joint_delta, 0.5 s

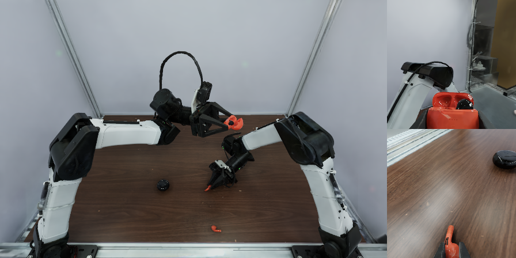R joints 32 130 79 -41 -63 -92, 247 -69 14, -48 74 -46, 84 54 -1, 15. L joints -49 122 93 60 69 -31, 226 -92 347, -50 -85 19, -86 51 2, 50. Camera -173 -3 655, 77 1 -64, 0 -100 -1

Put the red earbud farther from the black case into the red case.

R419112239587551668494 L507453395526462519488
